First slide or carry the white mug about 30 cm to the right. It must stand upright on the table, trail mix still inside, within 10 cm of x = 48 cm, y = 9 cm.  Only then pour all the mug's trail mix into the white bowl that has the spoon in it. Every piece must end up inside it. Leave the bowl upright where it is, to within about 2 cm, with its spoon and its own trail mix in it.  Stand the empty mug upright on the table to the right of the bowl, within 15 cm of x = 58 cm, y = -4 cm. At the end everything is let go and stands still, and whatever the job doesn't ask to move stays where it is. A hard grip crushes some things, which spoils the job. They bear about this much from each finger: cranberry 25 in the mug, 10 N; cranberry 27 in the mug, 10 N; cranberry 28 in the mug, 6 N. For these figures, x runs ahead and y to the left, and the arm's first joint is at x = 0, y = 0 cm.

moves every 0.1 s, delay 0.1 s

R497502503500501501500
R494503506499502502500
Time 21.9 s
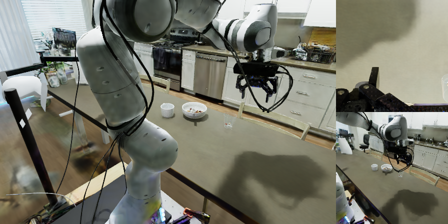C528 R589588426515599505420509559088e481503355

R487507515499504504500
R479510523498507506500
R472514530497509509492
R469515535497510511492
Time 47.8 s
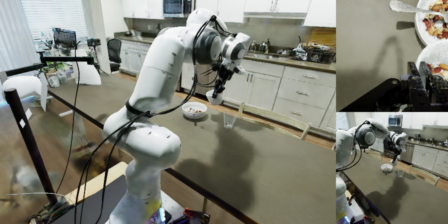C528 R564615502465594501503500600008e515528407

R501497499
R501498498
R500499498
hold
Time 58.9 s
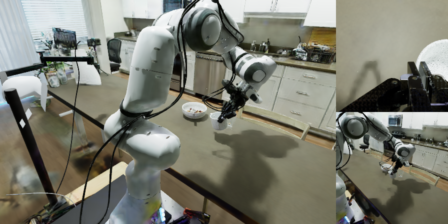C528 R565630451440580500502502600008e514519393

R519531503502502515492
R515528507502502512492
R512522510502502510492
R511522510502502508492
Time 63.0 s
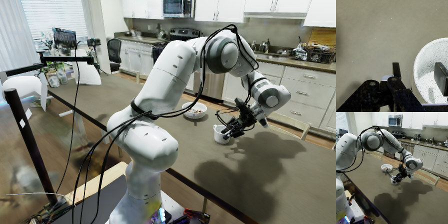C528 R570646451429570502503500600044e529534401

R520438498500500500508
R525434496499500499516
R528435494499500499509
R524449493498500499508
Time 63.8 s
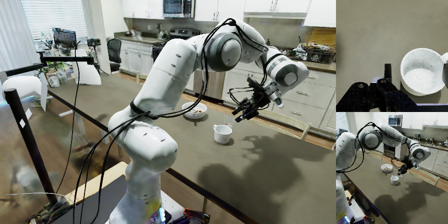C528 R580620452429570504504498600062e529532398

R503496495
R503497495
R503497495
R503497497
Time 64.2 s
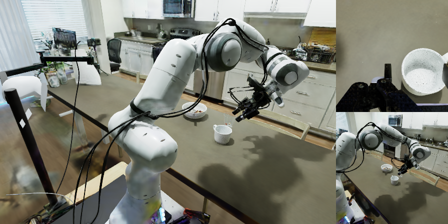C528 R580620451429571503504500600062e530532398

R502498499
hold
hold
hold
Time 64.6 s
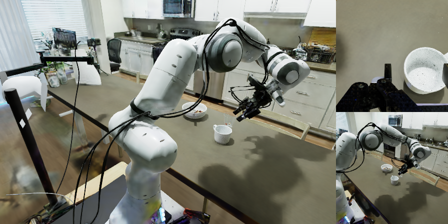C528 R581619451429571502504501600062e530532397

hold
hold
hold
hold
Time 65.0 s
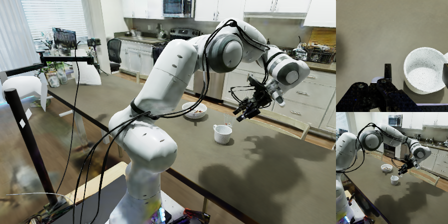C528 R581620451429571502503501600062e530533397

hold
hold
hold
hold
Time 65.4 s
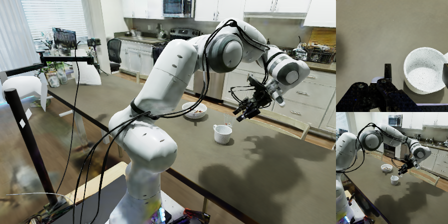C528 R581620451429571502503501600062e530533397

hold
hold
hold
hold
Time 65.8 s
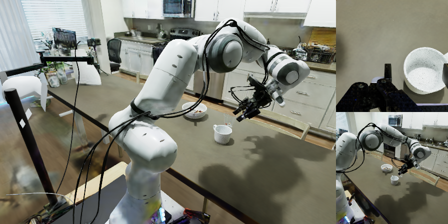C528 R581620451429571502503501600062e530533397

done
